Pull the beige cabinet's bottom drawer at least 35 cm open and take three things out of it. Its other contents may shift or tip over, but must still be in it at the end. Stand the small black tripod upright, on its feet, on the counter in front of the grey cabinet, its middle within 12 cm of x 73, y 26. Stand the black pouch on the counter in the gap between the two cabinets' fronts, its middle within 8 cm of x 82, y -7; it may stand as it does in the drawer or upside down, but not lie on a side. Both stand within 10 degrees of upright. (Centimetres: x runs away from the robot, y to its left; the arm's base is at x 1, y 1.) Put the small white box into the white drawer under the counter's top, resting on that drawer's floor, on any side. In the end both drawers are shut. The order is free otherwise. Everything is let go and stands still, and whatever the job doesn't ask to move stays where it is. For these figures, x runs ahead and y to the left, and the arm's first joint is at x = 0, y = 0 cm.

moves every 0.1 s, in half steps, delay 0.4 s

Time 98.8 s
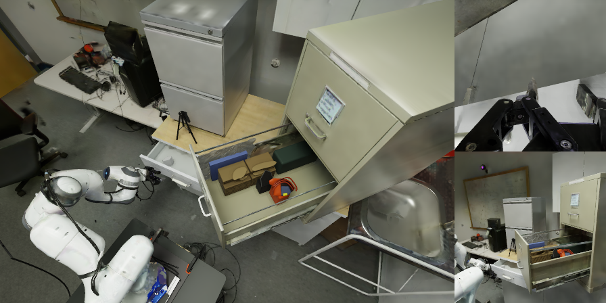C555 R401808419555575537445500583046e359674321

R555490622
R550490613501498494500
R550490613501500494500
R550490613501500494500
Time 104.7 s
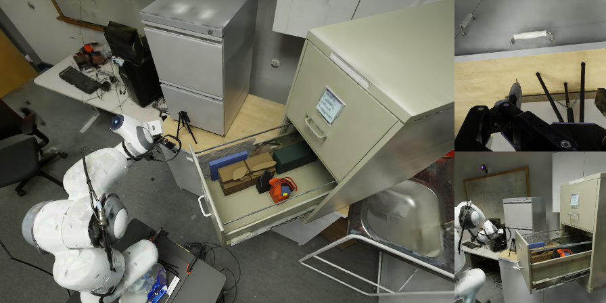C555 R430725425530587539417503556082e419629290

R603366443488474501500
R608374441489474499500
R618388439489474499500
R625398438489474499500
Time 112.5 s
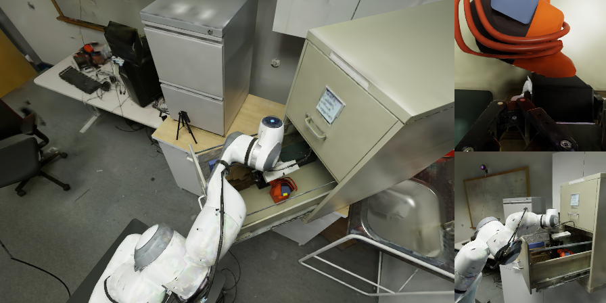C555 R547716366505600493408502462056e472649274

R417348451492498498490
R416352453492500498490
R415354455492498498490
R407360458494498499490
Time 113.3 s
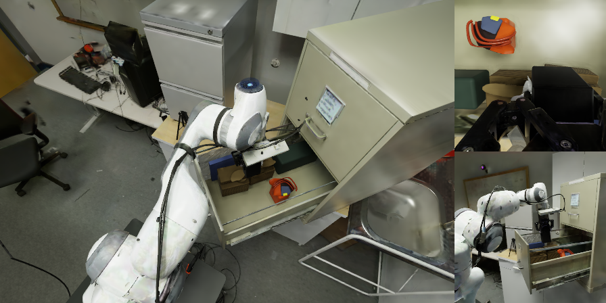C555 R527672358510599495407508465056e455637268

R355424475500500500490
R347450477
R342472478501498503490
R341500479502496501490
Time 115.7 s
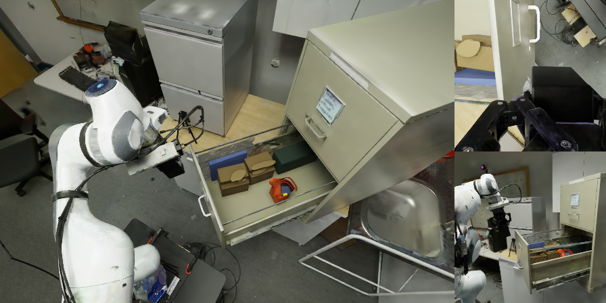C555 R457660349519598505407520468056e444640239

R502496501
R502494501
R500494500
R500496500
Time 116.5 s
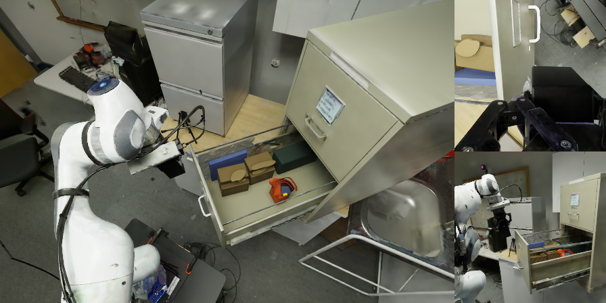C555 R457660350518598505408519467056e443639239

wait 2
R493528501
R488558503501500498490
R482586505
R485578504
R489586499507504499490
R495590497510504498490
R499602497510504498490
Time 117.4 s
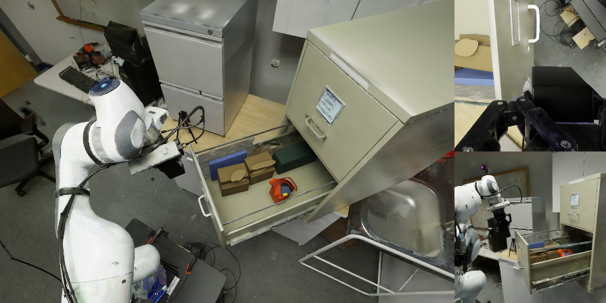C555 R457663351518598504408519466056e443639239

R501584494508504497490
R502586496509504495490e507530457
R503590499510504494490e505528458
R504600500510504494490
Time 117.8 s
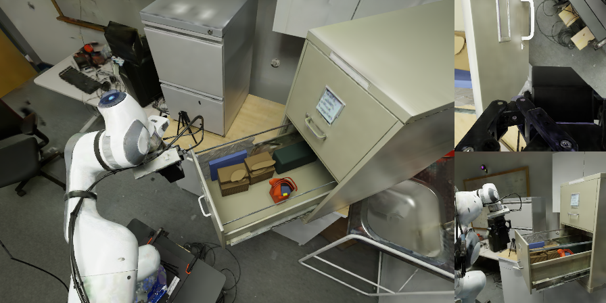C555 R455674352518598503408517465056e444641237

R505582498508504493490
R504584500508504493490
R504586502510502494490
R504598502510502494490
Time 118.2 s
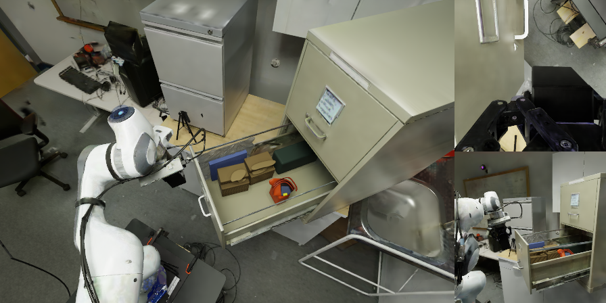C555 R454684352516599504408517466056e445643234

R503580499508502493490
R500582500508502493490
R499586502510502494490
R498596504510504494490
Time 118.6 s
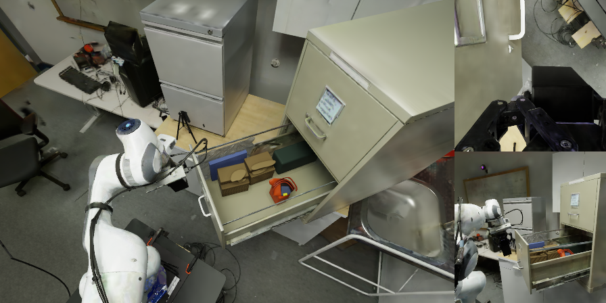C555 R455698353517598504407517466056e445644232

R498578499509502495490e496512480
R499580502509502495490e494508486
R503584504508502493490
R505598507508502493490
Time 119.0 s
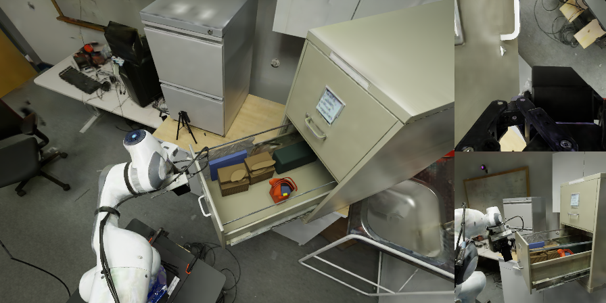C555 R455710354518598505407518467056e445645231

R502580505505502494490
R517564510505502494490
R533546518505502494490
R541532522505502494490
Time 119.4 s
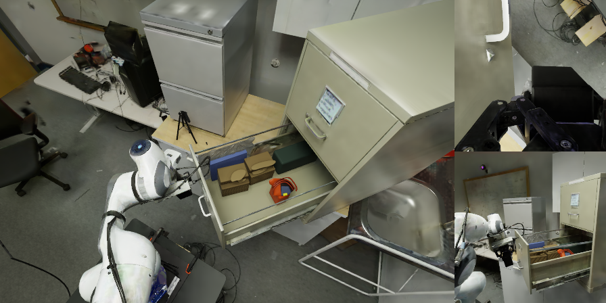C555 R456721354518598507407519468056e445645231

R538522518505500494490
R535510519503498493490
R535504519503498493490
R535502519503496495490
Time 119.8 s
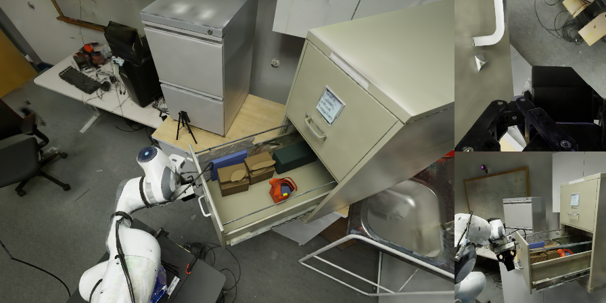C555 R459730356518598507407519469056e444643233

R539502521503496495490
R548500525503496495490
R556498527503496495490
R565498531503496493490
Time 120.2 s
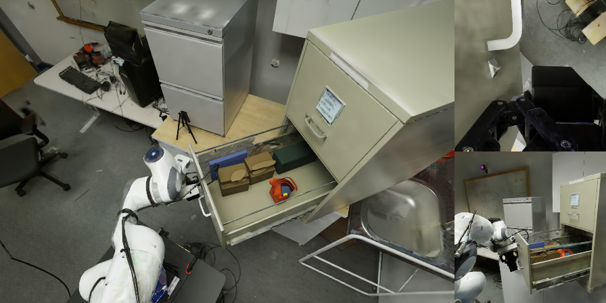C555 R463732357518598507406519471056e444642235

R573498533502498492490
R586498539502498492490
R596498541501498489490
R611500546501496489490
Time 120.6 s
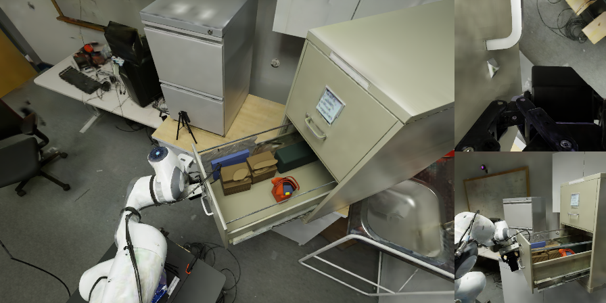C555 R465732358517598508406519470056e445641237

R620500551501496489490
R604498543501496489490
R605498544501498489490
R605496544501498489490e488470581
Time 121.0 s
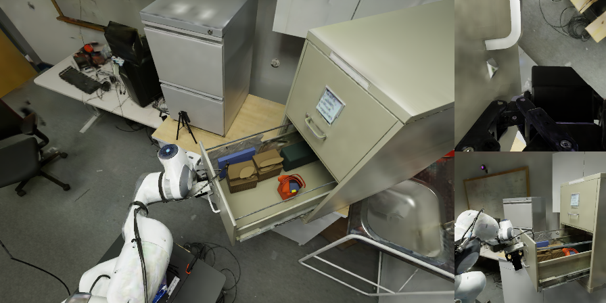C555 R472732361516598508406518471056e445640240

R604496543500498491490e487472583
R611496546500498491490
R616496549498498490490
R620496551498500490490
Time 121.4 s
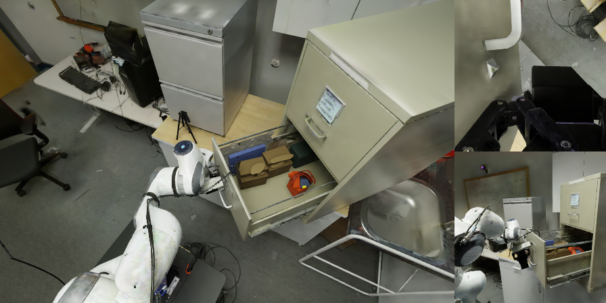C555 R485732366517598509406519470056e446637249

R596494541498500490490
R596492540499498488490
R598492540499498488490
R605492546500498491490
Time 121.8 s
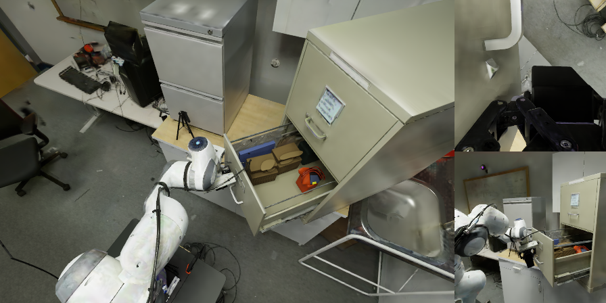C555 R497733371516598509406518470056e446634258

R586490537501498489490
R591484537502498487490
R592482540501498489490
R600484546502498492490
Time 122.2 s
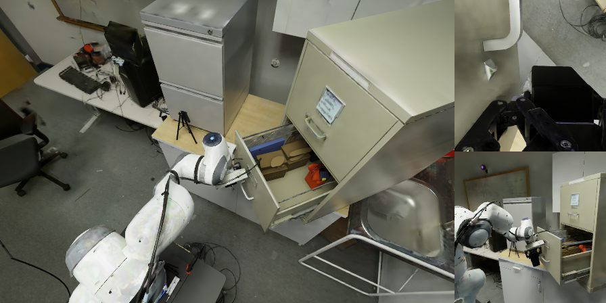C555 R509733375516598508406517470056e446632269

R581484539503498493490
R587488540503496495490
R591494541
R599502548
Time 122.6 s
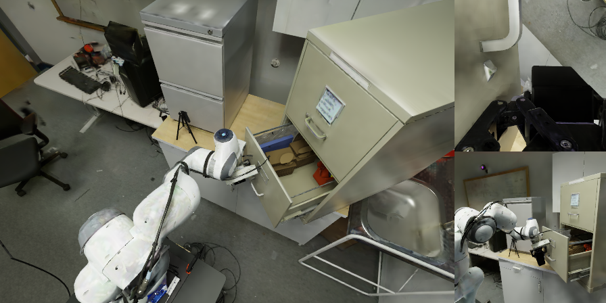C555 R520734379518598507407519470056e448633278

R582504542
R589506545
R595506548
R605506550
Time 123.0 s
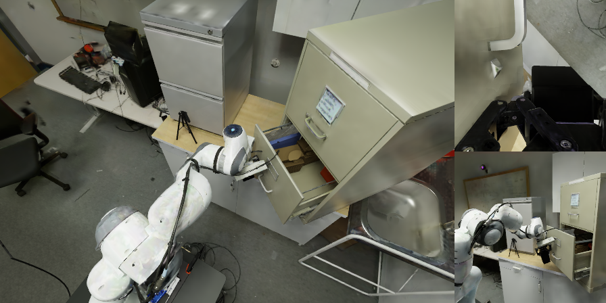C555 R530731383520598507407522469056e455637280

R586508543
R593508547
R599510548
R596512546
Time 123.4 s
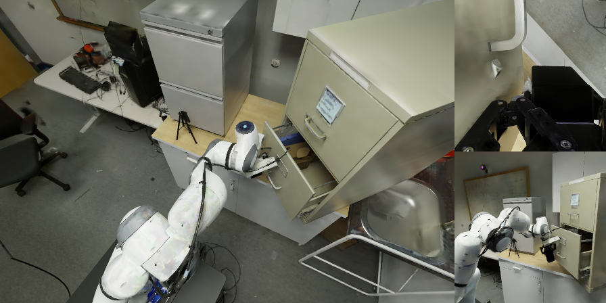C555 R540731387520598508407521470056e464643283

R597512549
R591514546
R581514543
R565516536
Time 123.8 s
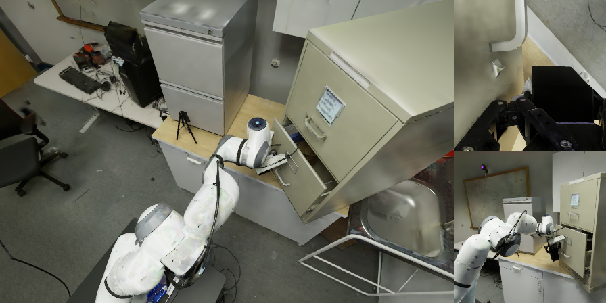C555 R551730391519598508407521470056e472650287

R555516533
R548516530
R548518530
R553518532502498492490
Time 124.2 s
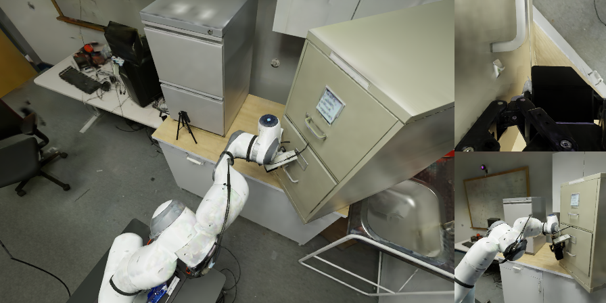C555 R559730394519598509407520470056e477657292

R559520535504498491490
R566520538505498489490
R571522541508498488490
R575522543508498488490
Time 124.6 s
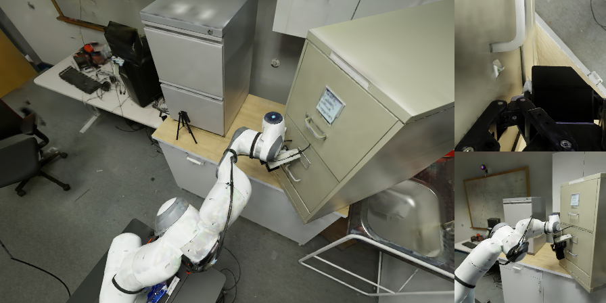C555 R562730395516598506406517470056e479661295

R575524543509498486490
R577524543511498485490
R500500500500500500490
hold
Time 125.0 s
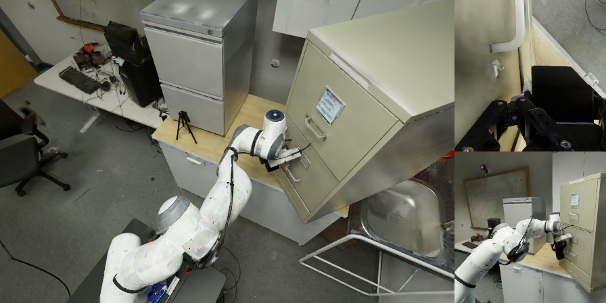C555 R562729395514599504406515470056e479662297

R491500496
R490504497
R490508497e495492496
R489510499
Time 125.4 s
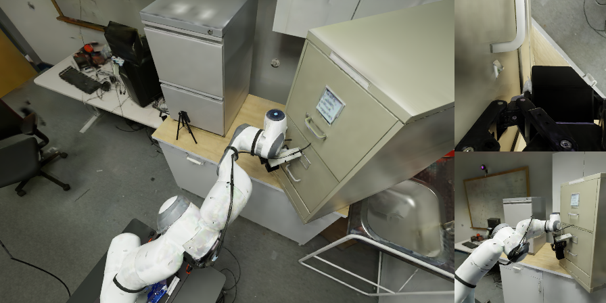C555 R561729395514599504406514469056e479662297

R488514501
R488516501
R488516501
R488516501
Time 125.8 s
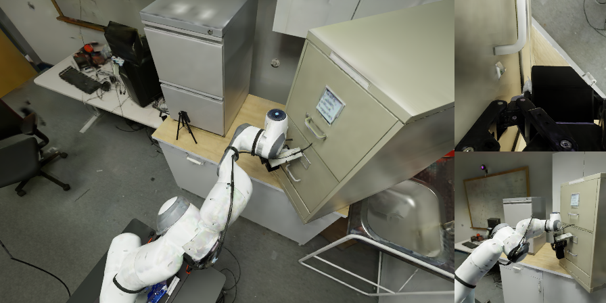C555 R562727394513599504406514469056e479662297

R451534519496496500490
R412548535495494502490
R388554566491490505490
R382552590488486506490
R388544608488482506490
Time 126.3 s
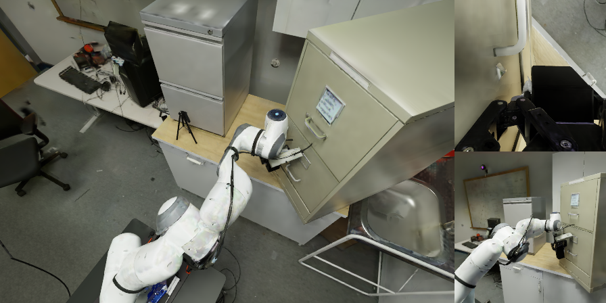C555 R562727394513599504406514469056e479661296

R399542618486480506490
R412542620486480506490e492582614
R424544626487480505490e485602628
R433552625487482505490
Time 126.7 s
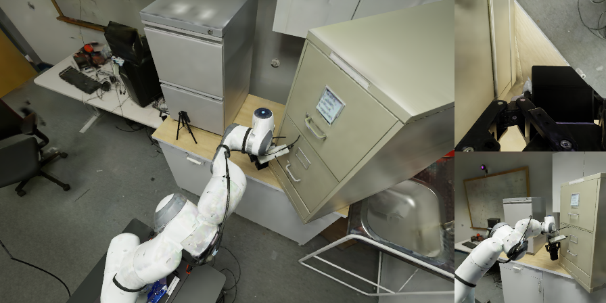C555 R547735403511599502408511462056e477661300

R439560622488482506490
R462580588491488505490
R483598554491492505490
R502592519491496505490
